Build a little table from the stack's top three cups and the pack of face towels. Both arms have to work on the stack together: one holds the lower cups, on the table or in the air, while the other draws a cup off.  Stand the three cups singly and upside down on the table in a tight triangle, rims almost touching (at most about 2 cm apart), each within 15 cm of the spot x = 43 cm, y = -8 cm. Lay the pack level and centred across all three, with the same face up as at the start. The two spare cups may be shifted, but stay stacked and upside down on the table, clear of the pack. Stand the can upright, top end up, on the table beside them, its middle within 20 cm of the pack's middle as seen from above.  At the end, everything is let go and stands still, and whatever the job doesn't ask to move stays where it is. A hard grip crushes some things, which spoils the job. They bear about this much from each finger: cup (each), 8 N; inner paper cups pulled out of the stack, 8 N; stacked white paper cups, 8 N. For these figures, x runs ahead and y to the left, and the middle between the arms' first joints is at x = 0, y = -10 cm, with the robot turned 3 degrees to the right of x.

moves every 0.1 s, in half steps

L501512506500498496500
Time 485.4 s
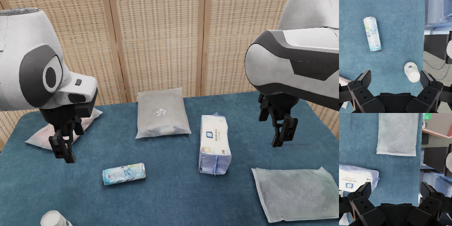C542 R561615358500600501507501400085e572532239 L439616350500600499505499400085e446531233

L505524513501498492500
L511558529502496484500
L515592544503492474500
L522630561502492464500
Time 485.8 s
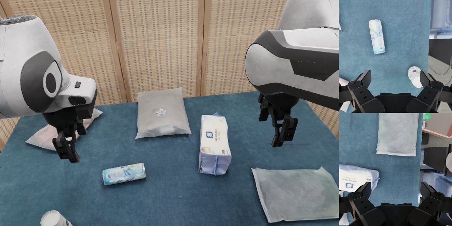C542 R561615358500600501507501400085e572532239 L440621354507600504508503400085e445529237

L527654571498492458500
L530668578499492454500
L529672584499490456500
L524666581498490460500
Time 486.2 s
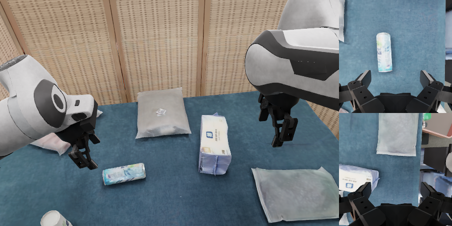C542 R561615358500600501507501400085e572532239 L444642364530595508514504401085e441524258

L520658579498492464500
L514634574497494470500
L511616571499494476500
L506588559500496484500
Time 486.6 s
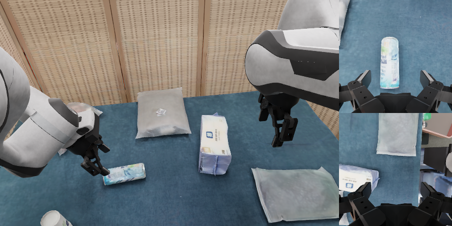C542 R561615358500600501507501400085e572532239 L447661373546588509519501402085e441525283

L503566547501498488500
L503540530501500494500
L504520519
L507508513
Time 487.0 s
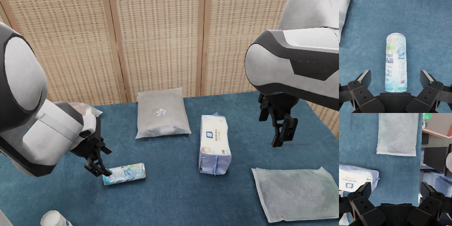C542 R561615358500600501507501400085e572532239 L446667376547588510520500402085e442527293

L507504509
L508506505
L508506503
L506508503
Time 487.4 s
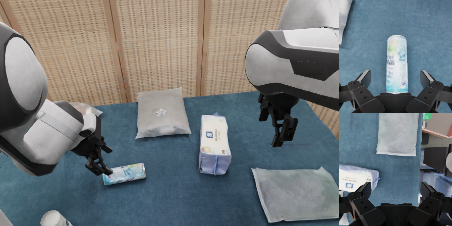C542 R561615358500600501507501400085e572532239 L447666377548587510520500402085e442527293

L502508502
L500508502
L498506502
L500504502
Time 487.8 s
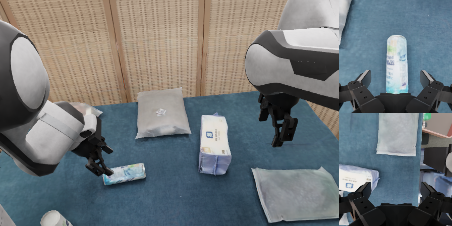C542 R561615358500600501507501400085e572532239 L447667377549587510519500402085e443528295

hold
hold
hold
hold
L504508498
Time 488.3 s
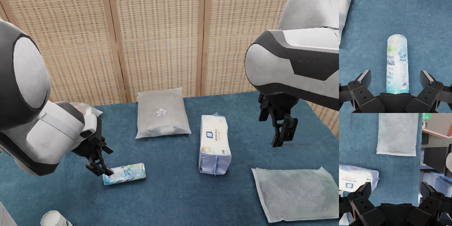C542 R561615358500600501507501400085e572532239 L447668377549587510519500402085e443528295

L510520499
L522546498
L530572497
L534584500
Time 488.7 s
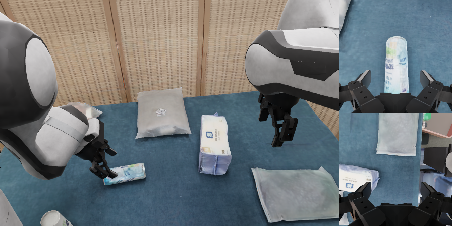C542 R561615358500600501507501400085e572532239 L451672377551585511520501402085e444530299

L534586504
L527572507
L521554510
L513538511
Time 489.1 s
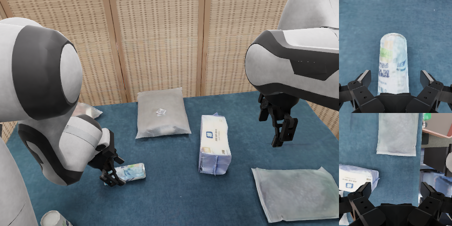C542 R561615358500600501507501400085e572532239 L455682377550586509519499402085e447534308

L509526511
L505516509
L504508504
L502504502
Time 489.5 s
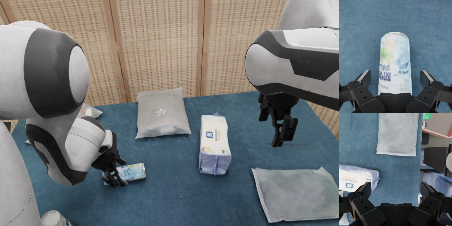C542 R561615358500600501507501400085e572532239 L456685378550586509519499402085e448535310

hold
L500502502502498502460
L500502502502498502460
L500502500500498502461
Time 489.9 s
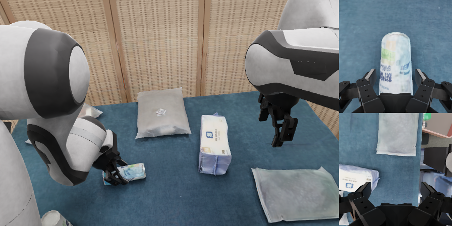C542 R561615358500600501507501400085e572532239 L457685378550586510520500402060e448536310

L498502498500500502477
L498502498500498500492
L496502498498498500492
L496502498498498500492
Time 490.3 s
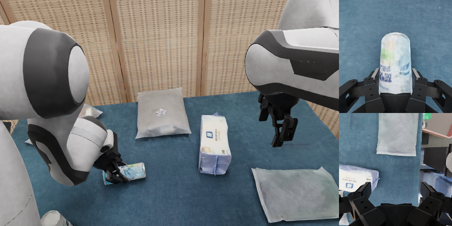C542 R561615358500600501507501400085e572532239 L457685379549586510520500402052e448536310

L496502496
L496502496
L496502496
L496502496
L496502496
L496502496
L496502496
L496502496
L496502496
L496502496
L496502496
L496502496
L496502496
L498502496
L496502496
L496502496
L498502496
L498486496
L498470496
L509450489487490505490
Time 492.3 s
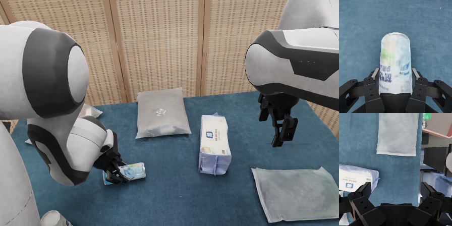C542 R561615358500600501507501400085e572532239 L457685379550586510520500402052e448536310

L520430482479482508490
L541426470465470512490
L547430471471472511490
L558438462465466512490
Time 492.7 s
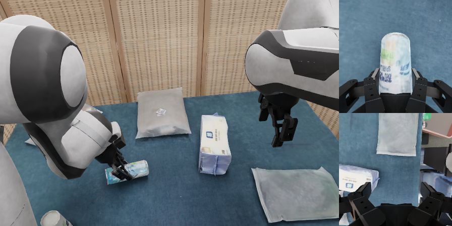C542 R561615358500600501507501400085e572532239 L461680377543590502535485408052e449533306

L544452464473474511490
L549458457462466514490
L538462462469470511490
L551460455456460514490
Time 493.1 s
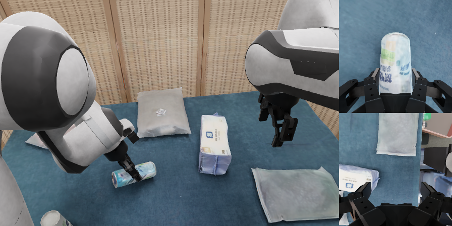C542 R561615358500600501507501400085e572532239 L467678373538592493550474418052e451532303

L542460462465470510490
L557454456452458515490
L569450453440448520490
L582448446427436524490
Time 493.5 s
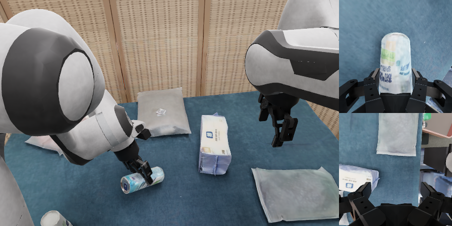C542 R561615358500600501507501400085e572532239 L475677367534592479569460439052e453531302

L588448447423432526490
L584456448420432530490
L580466450418432532490
L577474452416432531490
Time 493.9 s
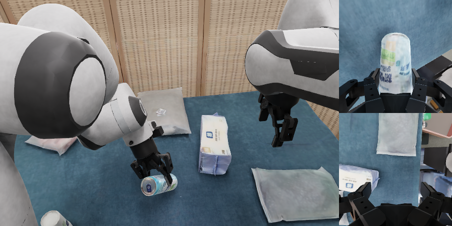C542 R561615358500600501507501400085e572532239 L491670357537581454589456494052e457533304

L581476454416432531490
L589476455417430527490
L591472455417430527490
L583472460425438524490
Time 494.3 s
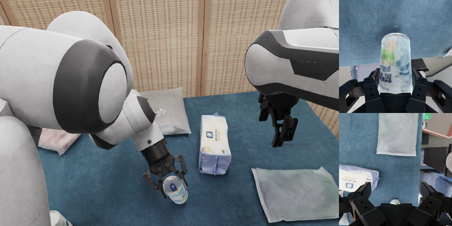C542 R561615358500600501507501400085e572532239 L502669350545566440589473537052e460537309

L574470466433446521490
L557480474450460515490
L544488481461470510490
L527506489475482505490
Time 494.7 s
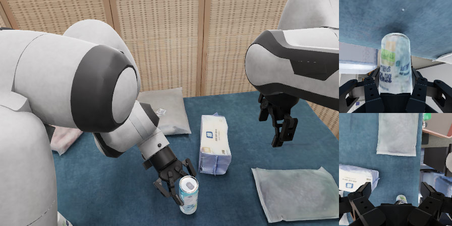C542 R561615358500600501507501400085e572532239 L512669345556553437577496564052e463540314

L517518494484492502490
L510520497490498501490
L510518501492500499490
L512506505
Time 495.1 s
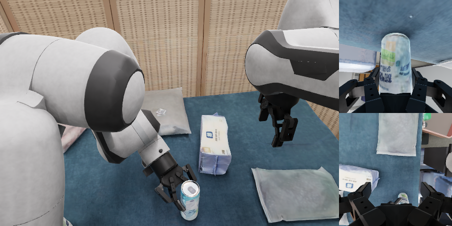C542 R561615358500600501507501400085e572532239 L512674344557551435575500566052e465543317

L509498507
L507498507
L508498505
L506498505
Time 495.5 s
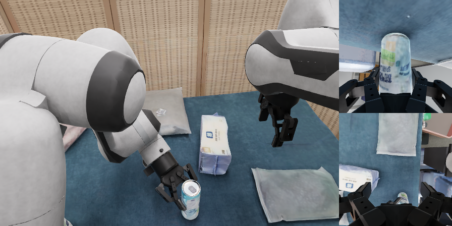C542 R561615358500600501507501400085e572532239 L513674344557550435575500566052e465544317

L504498502
L502498502
hold
hold
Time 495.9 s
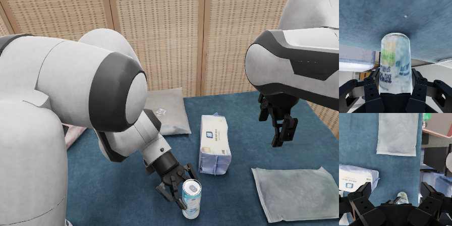C542 R561615358500600501507501400085e572532239 L513674345557549434575500566052e465544318

hold
hold
hold
hold
hold
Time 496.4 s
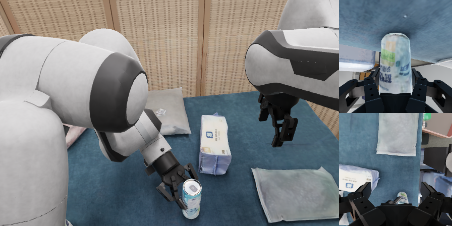C542 R561615358500600501507501400085e572532239 L514674345557550434576500566052e466544318

hold
hold
L498498498500498502533
L498498498500498502533
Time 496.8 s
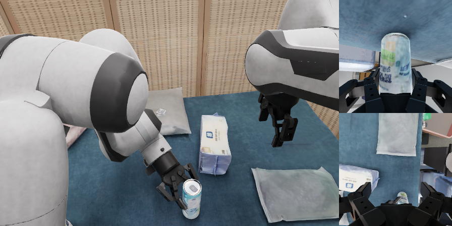C542 R561615358500600501507501400085e572532239 L514674345557550434575500566058e466544318

L498498498500500502533
L498498498502500500521
L500498498502500500509
L500498498
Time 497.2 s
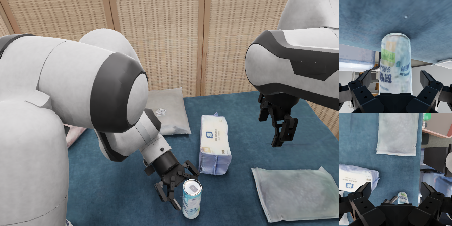C542 R561615358500600501507501400085e572532239 L513674345557550435575500566085e466544318

hold
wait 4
L498496498
L491486507
L482476516
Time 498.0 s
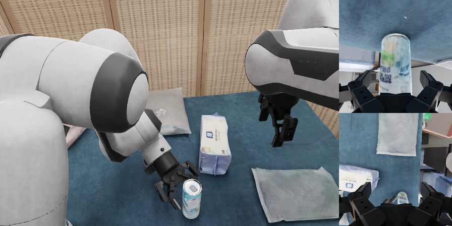C542 R561615358500600501507501400085e572532239 L513674345557550435575500566085e465544318

L464456538
L444436554
L416430553511512495493
L390432547525522491493
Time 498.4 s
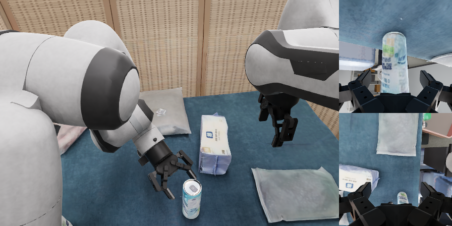C542 R561615358500600501507501400085e572532239 L507667352558552437575496566081e462541315

L366450516552538481494
L349466484571550471500
L336478457588558467500
L329484440594562466500
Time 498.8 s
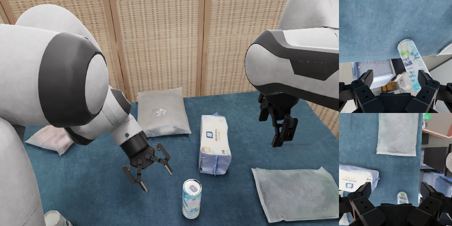C542 R561615358500600501507501400085e572532239 L486663354553566446585465540078e453534306

L328482432598564464500
L330478432600566464500
L332476434602566463500
L334476436604564463500
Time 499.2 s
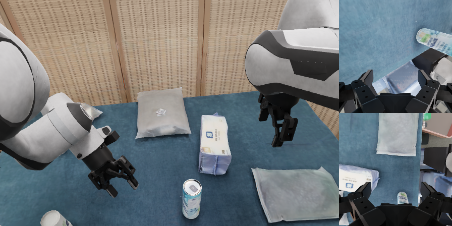C542 R561615358500600501507501400085e572532239 L461662346554578468580440489078e442526286

L336478438604564465500
L335480442604564465500
L335480444606566465500
L331480448608568465500
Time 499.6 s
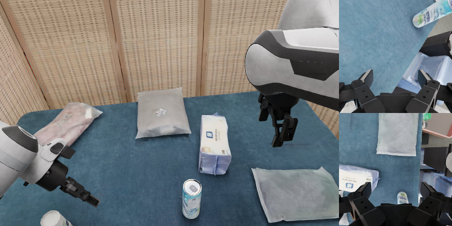C542 R561615358500600501507501400085e572532239 L439661339563577492558446439078e433524271

L329482448608568467500
L333484448602566468500
L358486459581554476500e479510586
L359492463571550479500e484516633
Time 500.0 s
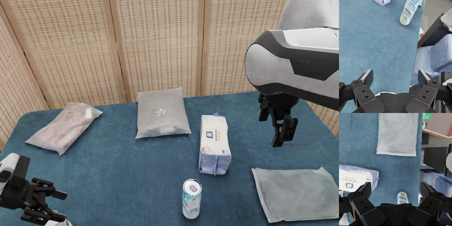C542 R561615358500600501507501400085e572532239 L425658333573568507536471411078e429525267

L364500470562546480500
L390512476544538486500
L415520485527530491500
L445522492511522495500e486532629
